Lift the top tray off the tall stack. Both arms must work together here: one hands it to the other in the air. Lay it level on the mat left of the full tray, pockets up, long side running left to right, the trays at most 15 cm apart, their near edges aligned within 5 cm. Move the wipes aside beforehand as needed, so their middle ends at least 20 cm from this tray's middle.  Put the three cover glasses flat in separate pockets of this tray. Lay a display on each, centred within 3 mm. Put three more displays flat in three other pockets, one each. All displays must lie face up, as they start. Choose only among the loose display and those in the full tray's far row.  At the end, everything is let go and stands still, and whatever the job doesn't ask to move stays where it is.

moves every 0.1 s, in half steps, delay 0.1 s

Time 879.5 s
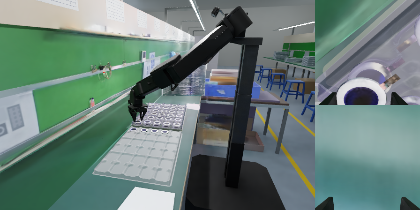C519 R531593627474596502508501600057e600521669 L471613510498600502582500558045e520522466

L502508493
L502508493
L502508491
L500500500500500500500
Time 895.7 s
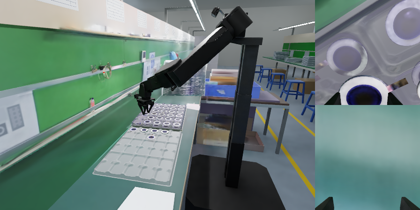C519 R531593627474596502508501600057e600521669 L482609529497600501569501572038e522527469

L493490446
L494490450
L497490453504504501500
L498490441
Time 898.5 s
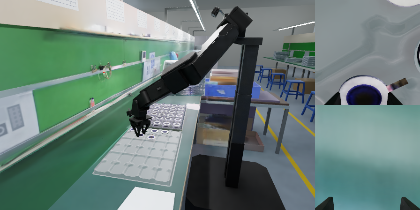C519 R531593627474596502508501600057e600521669 L478617469497600502570501571038e533519441

L498500509
L498498509
L498498511
L498498511
L498498511
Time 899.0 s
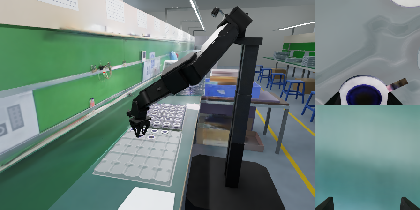C519 R531593627474596502508501600057e600521669 L478617469497600502570501571038e533519441

L498498511
L498498507
L498496507
L497496505
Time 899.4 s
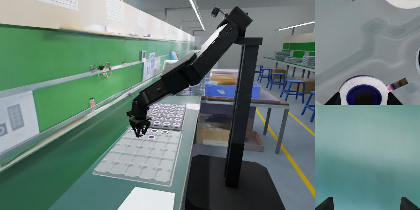C519 R531593627474596502508501600057e600521669 L478617469497600502571501571038e533519442

L497496505
L499496502
L496496501
L498498500
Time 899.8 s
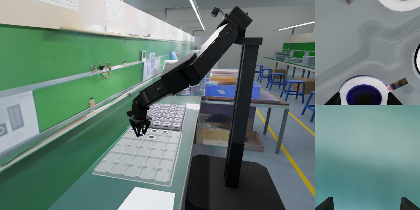C519 R531593627474596502508501600057e600521669 L478617470497600502571501570038e533519442

hold
hold
L498498499500500500514
L500500498500500500508
hold
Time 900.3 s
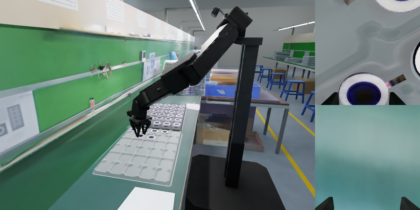C519 R531593627474596502508501600057e600521669 L478617470497600502571500570045e533519442

hold
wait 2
L496490499
L493480498
L490458500
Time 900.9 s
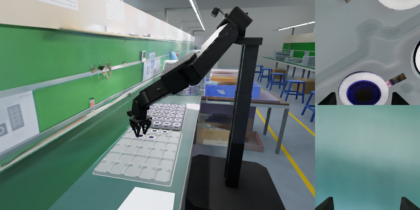C519 R531593627474596502508501600057e600521669 L479617470498600501571500570046e533519441

L482436500
L487418505506496509500
L502414516509492512500
L540414530511490512500
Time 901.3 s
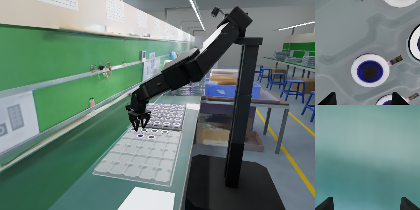C519 R531593627474596502508501600057e600521669 L477606469496600502569502573046e535514436

L567418540513488511500
L586424543514492509500
L581422544515492511500
L558438537512496507500e545480463
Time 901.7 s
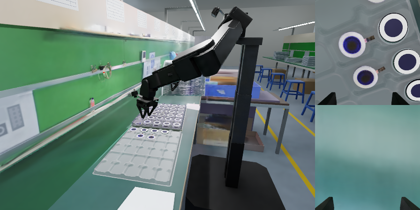C519 R531593627474596502508501600057e600521669 L487590473485599506558503582046e545507424

L548458530509500504500e531488476
L525482517507498502500
L516492508
L506498499
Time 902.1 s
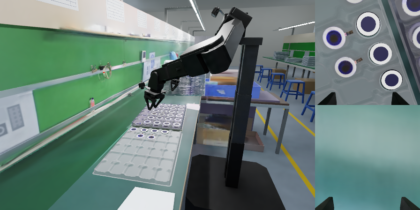C519 R531593627474596502508501600057e600521669 L493582478481598511557501582046e550504419

L505502495
L505502495
L505502495
L503502497
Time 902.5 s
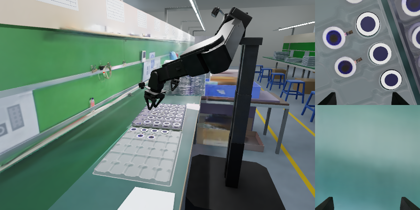C519 R531593627474596502508501600057e600521669 L494582478481598511556501583046e550504419

hold
hold
hold
hold
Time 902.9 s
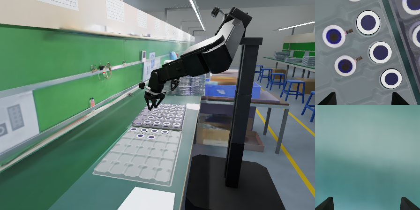C519 R531593627474596502508501600057e600521669 L494582477482598511556501583046e550504419

hold
hold
hold
hold
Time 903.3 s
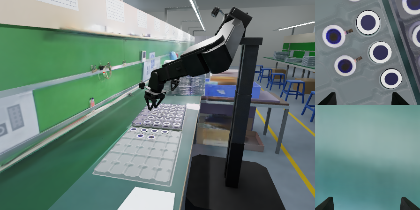C519 R531593627474596502508501600057e600521669 L494582477482598511556501583046e550504419

hold
hold
hold
hold
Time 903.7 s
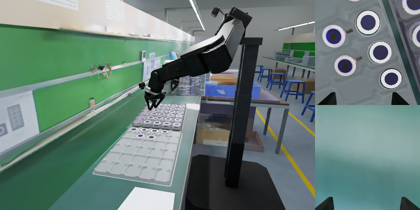C519 R531593627474596502508501600057e600521669 L494582477482598511556501583046e550504419

done
